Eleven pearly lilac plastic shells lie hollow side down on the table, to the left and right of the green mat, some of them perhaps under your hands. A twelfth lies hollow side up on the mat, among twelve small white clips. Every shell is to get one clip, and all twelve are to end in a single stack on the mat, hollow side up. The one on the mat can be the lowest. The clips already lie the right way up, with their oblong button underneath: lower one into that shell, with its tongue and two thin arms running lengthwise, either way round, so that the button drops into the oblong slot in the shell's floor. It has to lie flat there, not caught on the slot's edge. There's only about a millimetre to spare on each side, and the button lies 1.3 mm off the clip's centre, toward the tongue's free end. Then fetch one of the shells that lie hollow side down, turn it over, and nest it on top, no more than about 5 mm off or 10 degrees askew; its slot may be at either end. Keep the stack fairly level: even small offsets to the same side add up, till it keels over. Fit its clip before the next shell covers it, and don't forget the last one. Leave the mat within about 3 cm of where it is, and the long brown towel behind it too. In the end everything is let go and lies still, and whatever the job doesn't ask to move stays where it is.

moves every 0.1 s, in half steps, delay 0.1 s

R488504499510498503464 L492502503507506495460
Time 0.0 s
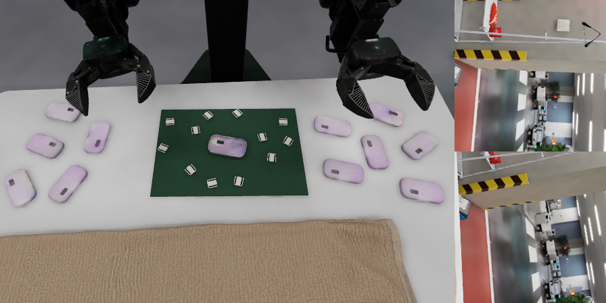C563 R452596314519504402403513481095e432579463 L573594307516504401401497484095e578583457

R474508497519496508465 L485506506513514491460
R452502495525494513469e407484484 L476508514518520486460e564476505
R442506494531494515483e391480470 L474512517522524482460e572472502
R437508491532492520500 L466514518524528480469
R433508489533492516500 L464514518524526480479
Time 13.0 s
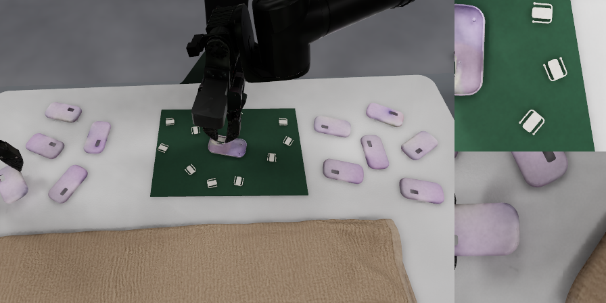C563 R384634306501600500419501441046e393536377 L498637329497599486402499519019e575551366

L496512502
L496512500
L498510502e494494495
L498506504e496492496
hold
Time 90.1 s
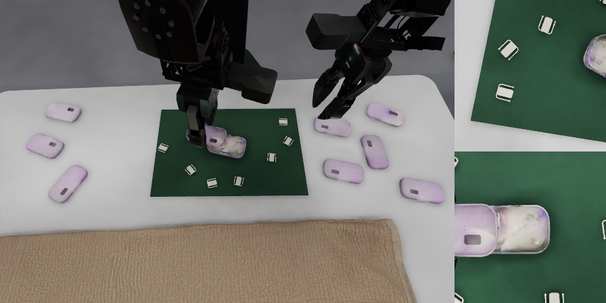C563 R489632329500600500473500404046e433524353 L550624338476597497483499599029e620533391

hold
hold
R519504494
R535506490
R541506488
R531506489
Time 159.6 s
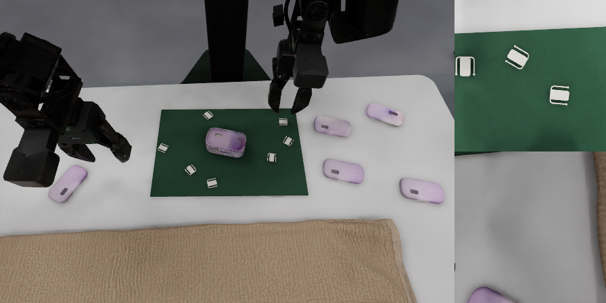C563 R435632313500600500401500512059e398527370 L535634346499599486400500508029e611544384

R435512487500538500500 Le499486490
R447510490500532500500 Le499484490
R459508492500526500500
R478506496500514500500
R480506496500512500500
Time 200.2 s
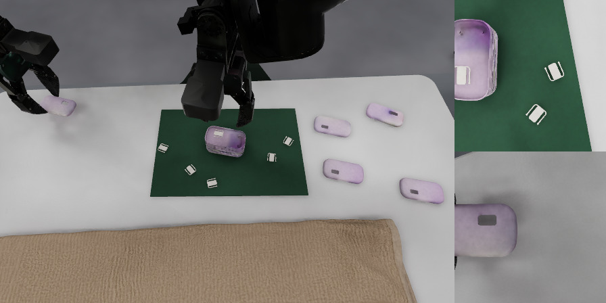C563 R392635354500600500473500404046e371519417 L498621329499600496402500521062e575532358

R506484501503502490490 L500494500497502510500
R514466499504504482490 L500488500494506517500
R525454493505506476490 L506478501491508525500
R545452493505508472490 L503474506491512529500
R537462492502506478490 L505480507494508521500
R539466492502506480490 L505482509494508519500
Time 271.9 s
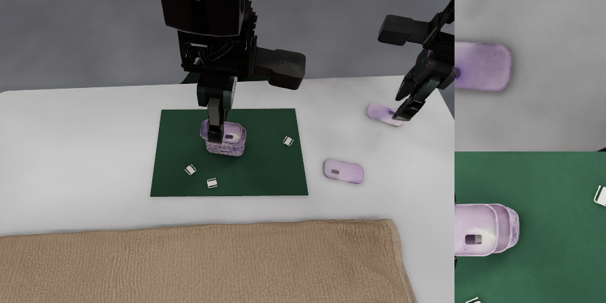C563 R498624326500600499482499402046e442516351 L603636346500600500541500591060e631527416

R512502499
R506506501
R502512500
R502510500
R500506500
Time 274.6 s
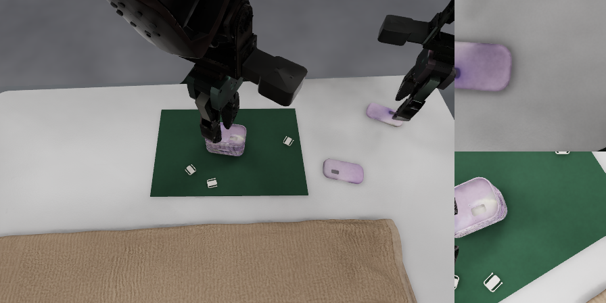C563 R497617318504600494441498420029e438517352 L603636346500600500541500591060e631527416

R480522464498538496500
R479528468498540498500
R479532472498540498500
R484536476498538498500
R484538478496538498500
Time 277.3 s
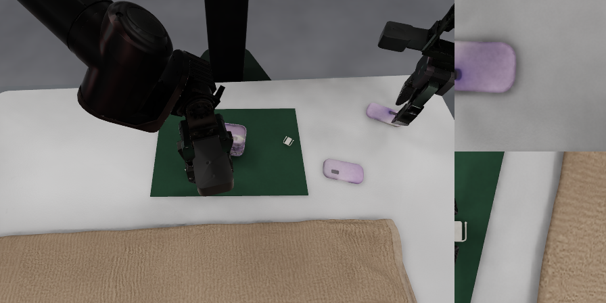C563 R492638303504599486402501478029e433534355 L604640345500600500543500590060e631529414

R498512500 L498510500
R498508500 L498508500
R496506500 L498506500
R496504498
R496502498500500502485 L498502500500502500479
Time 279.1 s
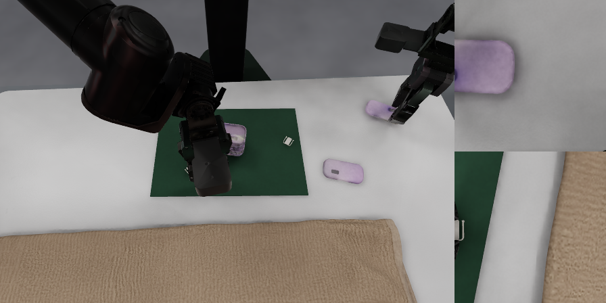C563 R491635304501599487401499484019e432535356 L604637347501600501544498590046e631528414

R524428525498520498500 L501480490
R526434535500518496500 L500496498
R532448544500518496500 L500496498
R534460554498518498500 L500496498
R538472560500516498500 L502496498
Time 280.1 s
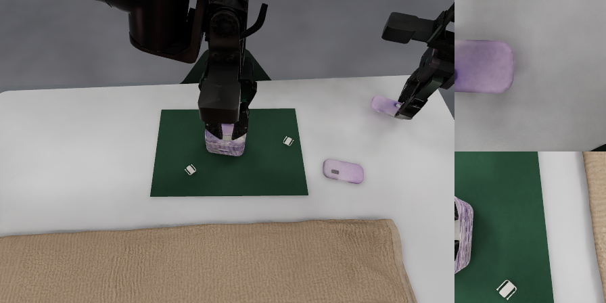C563 R501621322499599486401501513019e423535358 L604634346501600500544500590046e631527416

R510502519500504500500
R508502515
R510502517500504500500
R510502517e511484493
R510504517500504500500e511480491
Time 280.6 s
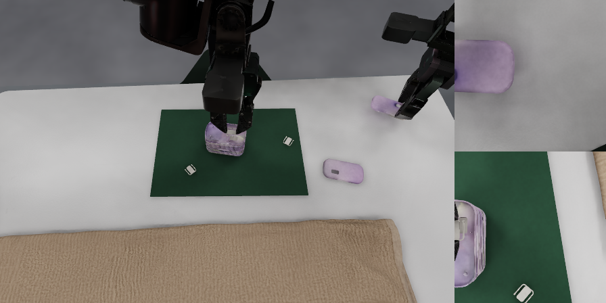C563 R504622326498599486401501517019e425534357 L604635346501600500544500590046e631527416

R505500509
R503500506
R504498504
hold
hold
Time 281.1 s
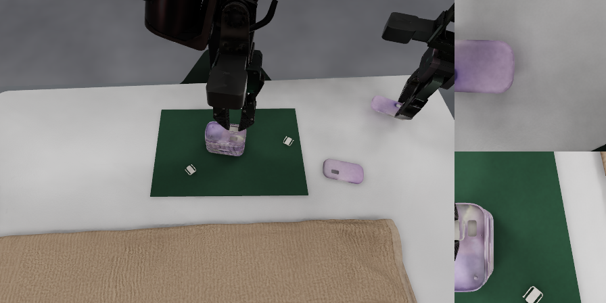C563 R504622327498599486402500518019e426532356 L604635346501600500544500590046e631527416

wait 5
R499502492
R496506485
R494506481
R494506483
R495504489e504486496
R496510496e507488495
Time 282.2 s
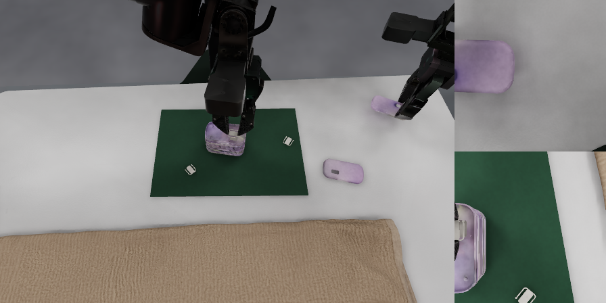C563 R504623324498599486402501518019e426531356 L604635346501600500544500590046e631527416

R498512496
R498514498
R498508498
R498506498
R498504498
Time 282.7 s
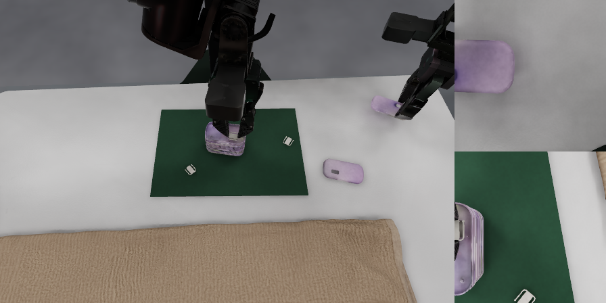C563 R504625324498599486402500518019e427531355 L604635346501600500544500590046e631527416

R498502498
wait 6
R498500498
hold
hold
hold
hold
R500500500500500500514
hold
hold
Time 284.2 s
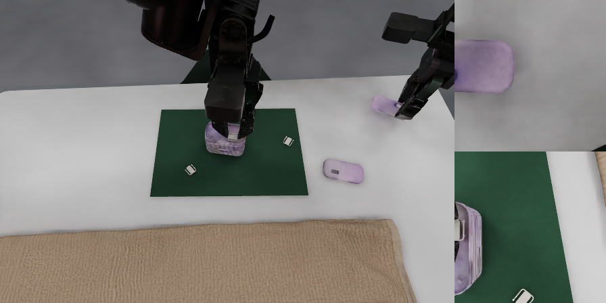C563 R504625324498599486402500518028e427531355 L604635346501600500544500590046e631527416

R500500500500500500494
R500500500500500500491
R500500500500500500492
hold
hold
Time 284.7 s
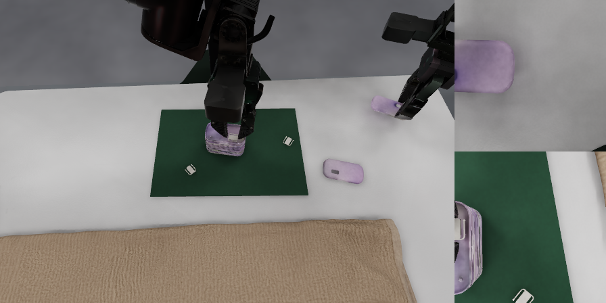C563 R504625324498599486402500518022e427530355 L604635346501600500544500590046e631527416

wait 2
R500492500
R498484500
R498472502506500499500
R500466502512500497500
R494466495512502497539
R487468495512502497539
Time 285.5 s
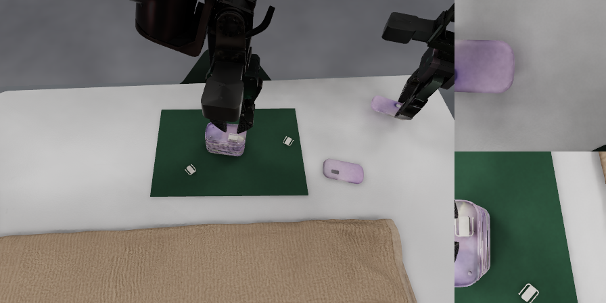C563 R503620325498600493402500518029e426528355 L604635346501600500544500590046e631527416

R490480497506502499531
R497490494500502498513
hold
hold
hold
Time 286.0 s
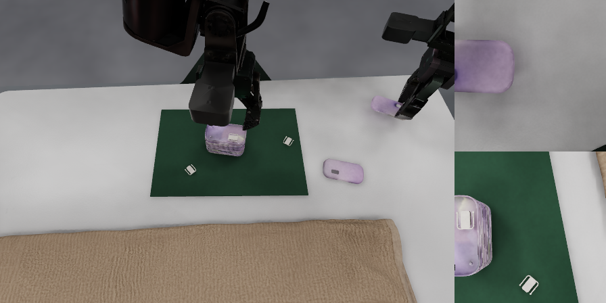C563 R501617324499600495402500519060e423527356 L604635346501600500544500590046e631526416

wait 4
R500494502497494494500 L494486499503496506490
R500490500491490487500 L490472501508492515490
R498482500486486480500 L478456496512488521490
R498476502482482476500 L466450496513486526490
R495472506482480476500 L450452495511486525490
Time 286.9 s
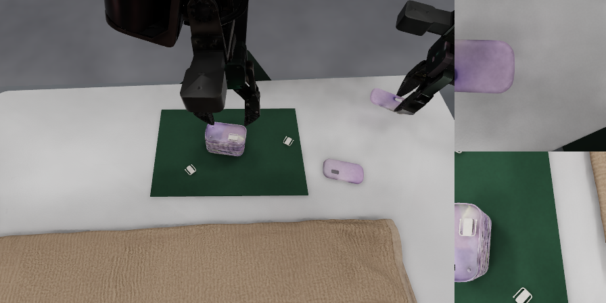C563 R502614324514598487401515508060e415526359 L598627347485598508537498593046e631526415

R493472509482482476500e429504539 L442456496511486525490
R495480508490488485500e453508529 L458472498508492517504
R493484511492488483500 L460476498508492517490
R497478508484484476500 L443472502514488524493
R489486507490490485500 L456478497508490515493
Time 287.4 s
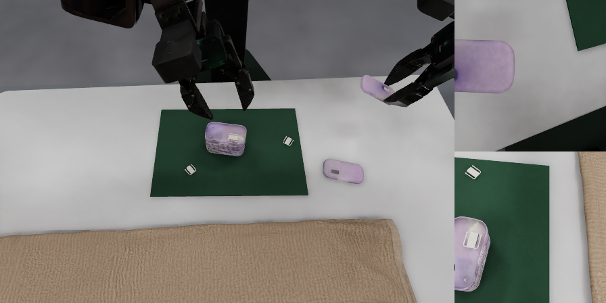C563 R501608325535591477406534490060e401526367 L585619347464592516528495596046e631525414

R491486513490490485500 L456480497508490515493
R493480511484484478500 L438472501512488523490
R489488511492490485500 L454480501510492517490
R489490513491490487500 L456484501510492517490
R492482515484484480500 L439478502514488524490
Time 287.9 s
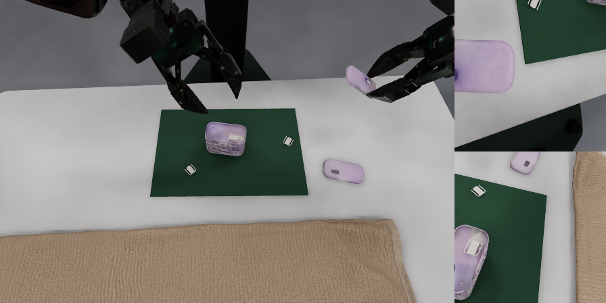C563 R500604328551582473414545476060e391525376 L573613347448584519520490597046e630527411

R489490513490490485500 L454486501508492517490
R488492515492490485500 L453488503508492515504
R492486517486484478500 L439482506514488522490
R487494513492490485500 L451486505510492517493
R486496517491490487500 L451488505510492517493
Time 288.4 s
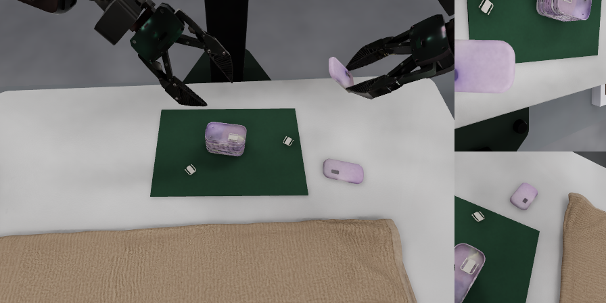C563 R498600331566569471426555461060e383525386 L560608347433572521513484598046e629529409

R490488519486484480500 L437482505514488524493
R488496515492490485500 L451490507510492517490
R488496515492490485500 L453492507510492517490
R492488519486484478500 L435484505514488524490
R488496515490490485500 L449490507512492517490e494524497
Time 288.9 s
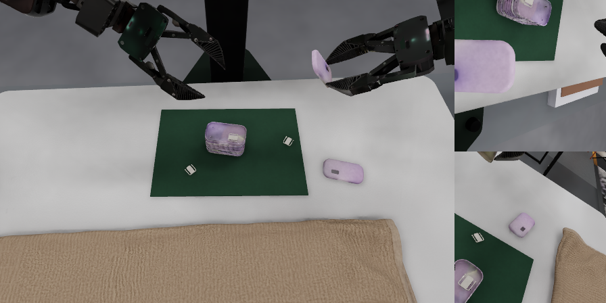C563 R497595335581552474443561444060e379525393 L546603347419555519506477597046e628531408

R489498513492492485500 L451492509512494517504e492526499
R490490517486486480500 L437484505514490524500
R487500513491490487500 L449492507510492517490
R491500513492490485500 L449492507510492517490
R494492517484486478500 L435484507514488524490
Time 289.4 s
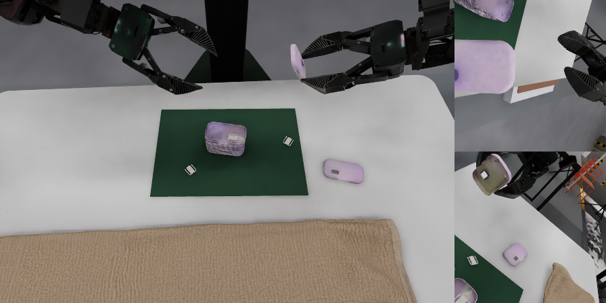C563 R496592339591537480460562432060e377527398 L534600347410540516503469595046e627537407

R491502513491492487500 L449492511510492517490
R494504515491490487500 L448494513510494517504
R502492520486484478500 L435488507514490524500
R498504516492490485500 L447494510512492519490
R505506511491492487500 L453496511510492517490
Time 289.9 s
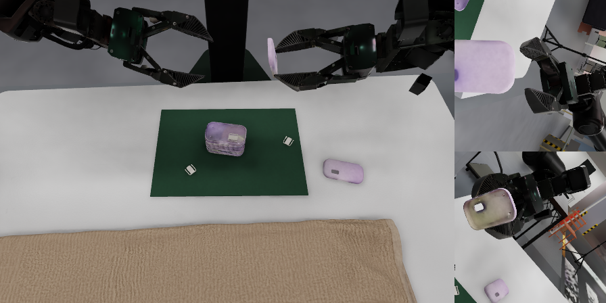C563 R495590344597519488479558422060e377531399 L519596347403521509500460592046e624542406

R513498509488488483500 L449492507510492517490
R513504511492488485500e515534490 L446494512512494517504
R506508505497494494500e508524499 L467498511507496511500
R506502499495498493500 L473500509505498509490
R508500499493496491500 L471498507507496511490
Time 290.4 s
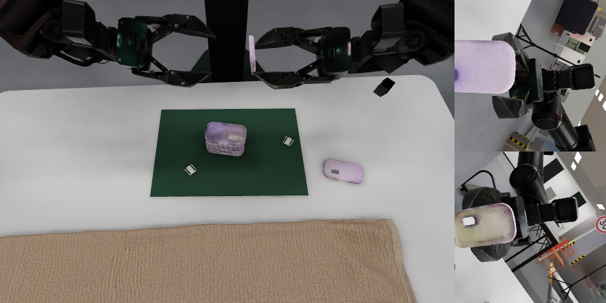C563 R498590346599509494490554417060e379536397 L511594347401510505500455589046e622547405

R508502501495494491500 L471500507507496511490e487526505
R506504499497496494500 L479504508505498507490
R506502499496496496500 L481502504505498507504
R506502499496496496500 L484500502505496507500
R504502496494496495500 L482500502503496506490
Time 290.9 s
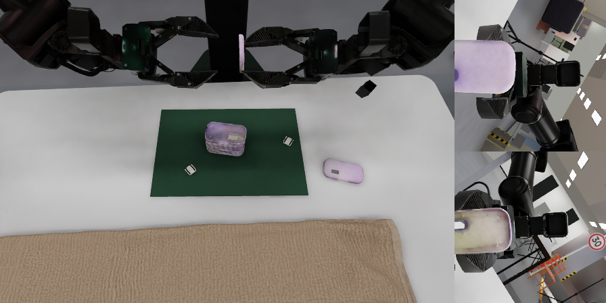C563 R500589347600502498497552415060e382539395 L506594348400503502500451587046e620551405

R504504498496498496500 L481500504504498504490
R504502498498498496500 L485500506
L491502507502500502504
R500502496 L495502508502500502490
R498502496 L495502506502500502493
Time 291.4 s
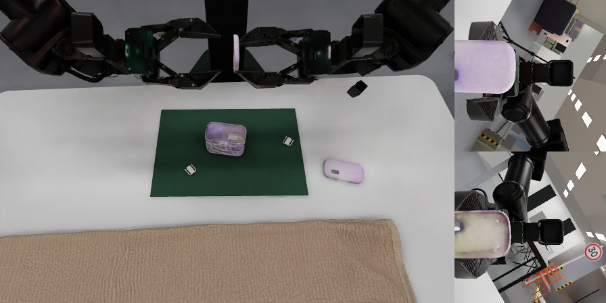C563 R501590347600500500500550414060e383541393 L503593348400501500500450587046e619552405

L498502504502502500493
L498502504502502500493
hold
hold
hold
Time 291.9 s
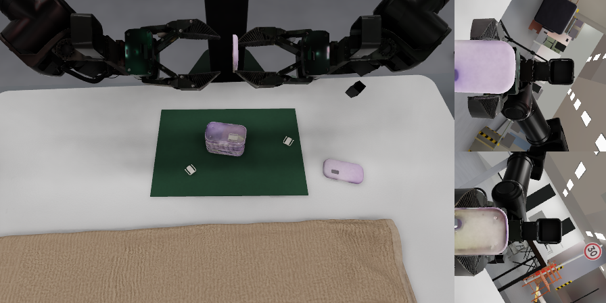C563 R501590346600500500500550414060e383541393 L503593348400500501501450586046e619553405

R508496499
R515496496
R518494498
R516494498
R514494498
R514494499
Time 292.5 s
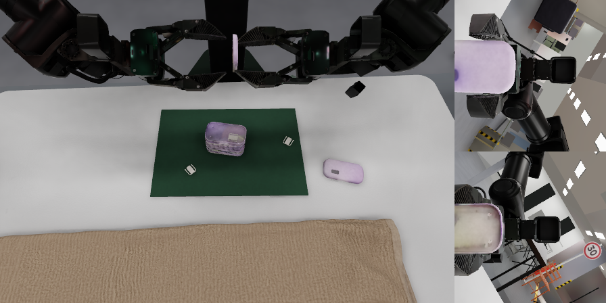C563 R504589345600500500500550414060e384541392 L503593348400500501501450586046e619553405

R516496502
R512498503
R506498503
R502498502500500500478
R502498502500500500478
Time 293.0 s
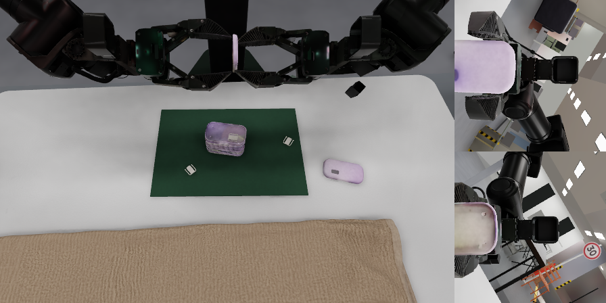C563 R506589345600499500500550414057e385542391 L503593348400500501501450586046e619553405

R500500500500500500482
R500500500500500500493
R500500500500500500493
R500500500500500500493
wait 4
L500500500500500500514
L500500500500500500514
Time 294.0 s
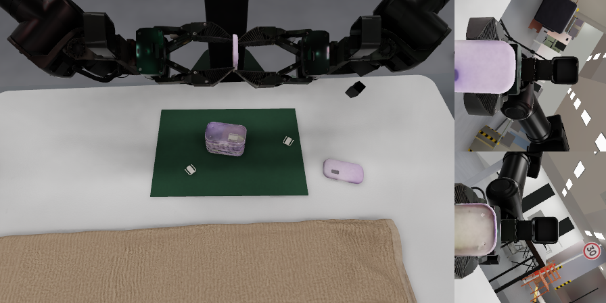C563 R506589345600499500500550414046e385542391 L503593348400500501501450586048e619553405

L500500500500500500512
L500500500500500500505
hold
hold
hold
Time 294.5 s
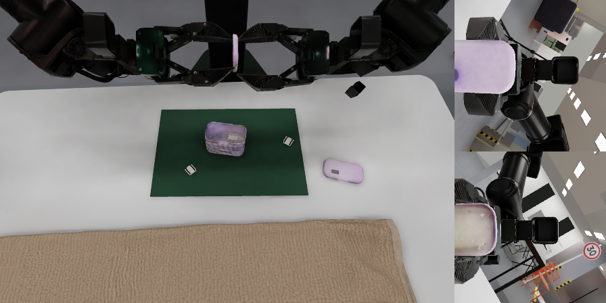C563 R506589345600499500500550414046e384540391 L503593348400500501501450586059e619551405

hold
R492502499499498510490 L512502499497502492500
R486504499496496518490 L526502499492506483500
R479500494493496527490 L547502493487510474500
R475504493492494533490 L560502488485512470500
R471504487490492535490 L569506479483512468500
R472510481490494535490 L569508475483514468500
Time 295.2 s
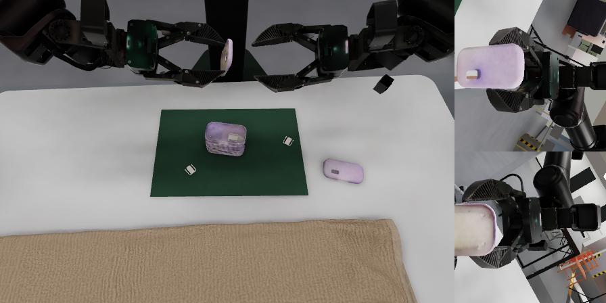C563 R500592345597525504492546412046e382533391 L514596348403523509498457591059e623544404

R476512477492494535490 L570512469485514468500
R478516480492492537490 L570514463485512468500
R484516476490492537490 L569518461483512468500
R486516476490492535490 L565520461483512468500
R490518477492492535490 L563520460485512468500
